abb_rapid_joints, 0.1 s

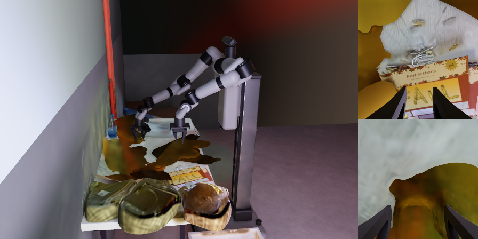R joints -38 5 -39 -51 -56 -7 -71, 552 -59 17, 3 1 -100, 84 55 3, 54. L joints -30 102 -43 -130 -2 15 -59, 327 362 170, -1 0 -100, -100 6 1, 27. Camera 480 1865 840, -9 -93 -34, -100 10 0
T_ROB_R: MoveAbsJ [-38.4,4.9,-39.3,-51.2,-56.2,-7.0,-71.4], vmax, fine, tool0;
T_ROB_R: g_MoveTo 54.0;
T_ROB_L: MoveAbsJ [-29.7,101.9,-42.9,-130.2,-2.2,14.9,-59.1], vmax, fine, tool0;
T_ROB_L: g_MoveTo 26.6;

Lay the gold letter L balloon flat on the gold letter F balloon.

T_ROB_R: MoveAbsJ [-38.4,4.8,-39.3,-50.9,-56.4,-7.1,-71.5], vmax, fine, tool0;
T_ROB_R: g_MoveTo 55.0;
T_ROB_L: g_MoveTo 26.5;
